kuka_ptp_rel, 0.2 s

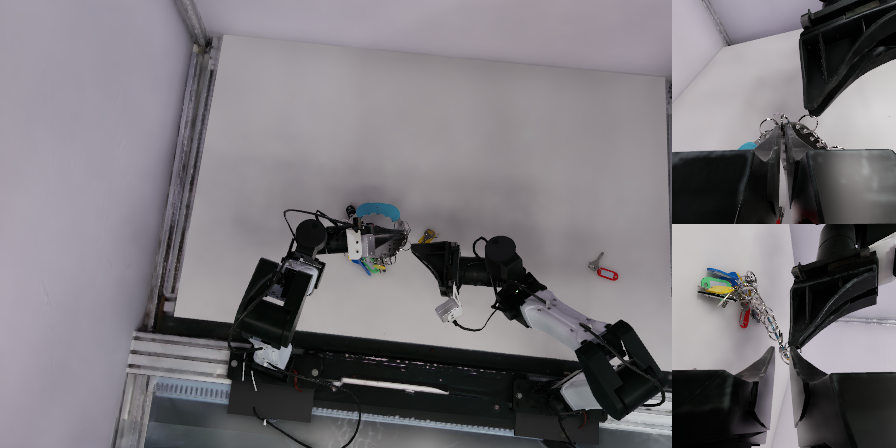R joints 38 94 37 33 -49 -99, 264 31 130, -1 96 -27, 17 27 95, 10. L joints -13 102 25 80 67 12, 297 82 135, 18 -98 4, -95 -18 -26, 2. Camera 11 173 1369, 23 3 -97, 11 -99 0

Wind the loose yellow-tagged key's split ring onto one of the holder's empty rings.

R: PTP_REL {A1 0.54, A2 0.46, A3 0.05, A4 0.97, A5 0.78, A6 0.61}
R: GRIP(9.1)
L: PTP_REL {A1 0.00, A2 0.00, A3 0.00, A4 0.06, A5 0.00, A6 0.00}
L: GRIP(0.0)
